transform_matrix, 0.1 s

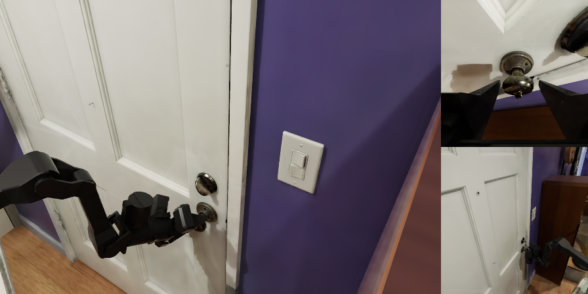R 577 -81 -180, 92 -21 -32, 16 -57 81, 68. Camera 200 -592 578, 52 58 -62, 75 -67 0
matrix: 0.352 0.155 0.923 0.577 0.797 -0.567 -0.209 -0.081 0.490 0.809 -0.323 -0.180; gripper: 0.068

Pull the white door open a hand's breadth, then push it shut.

matrix: 0.360 0.156 0.920 0.581 0.796 -0.565 -0.216 -0.082 0.486 0.810 -0.328 -0.180; gripper: 0.036
